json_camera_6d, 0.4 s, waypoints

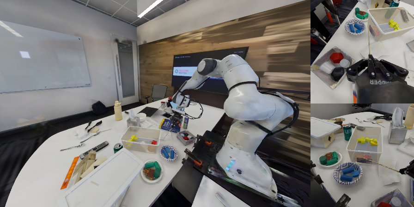R 178 241 931, -44 87 -23, -84 -31 45, 3. Camera 649, 3 -94 -34
{"arm": {"position": [0.178, 0.241, 0.931], "rotation": [-0.316, -0.390, -0.865, -0.838, -0.312, 0.448], "gripper": 0.003}}

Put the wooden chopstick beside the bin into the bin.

{"arm": {"position": [0.177, 0.199, 0.914], "rotation": [-0.359, -0.401, -0.843, -0.814, -0.307, 0.493], "gripper": 0.000}}
